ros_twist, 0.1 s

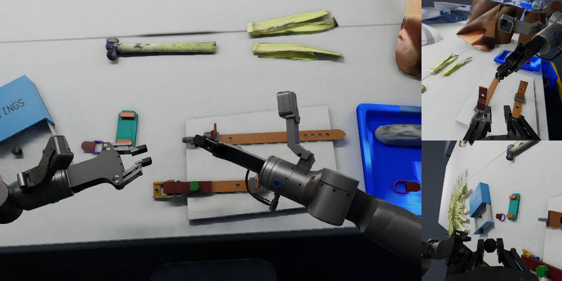R 472 7 195, 51 79 -35, 14 -48 -87, 19. L 449 119 195, 31 -94 -15, -93 -33 15, 20. Camera 279 3 850, 28 -2 -96, -6 -100 0

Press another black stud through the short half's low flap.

right_twist: {linear: {x: 0.027, y: 0.000, z: -0.045}, angular: {x: -0.68, y: -0.13, z: -0.10}}
right_gripper: {position: 0.007}
left_twist: {linear: {x: 0.028, y: 0.113, z: -0.034}, angular: {x: 0.28, y: 0.53, z: 0.20}}
left_gripper: {position: 0.021}
